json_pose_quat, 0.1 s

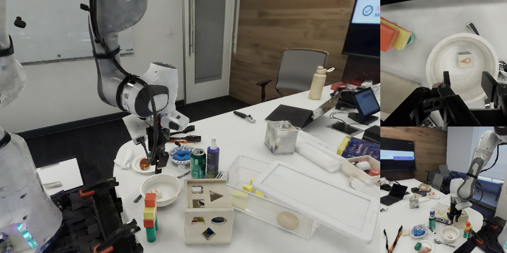R 363 102 169, -12 7 -99, 9 99 6, 45. Camera 131 -511 636, 46 77 -44, 86 -52 -1
{"arm": {"position": [0.363, 0.102, 0.169], "rotation": [0.063, -0.045, -0.996, -0.033], "gripper": 0.045}}

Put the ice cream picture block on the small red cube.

{"arm": {"position": [0.377, 0.128, 0.134], "rotation": [0.077, 0.015, -0.997, -0.027]}}
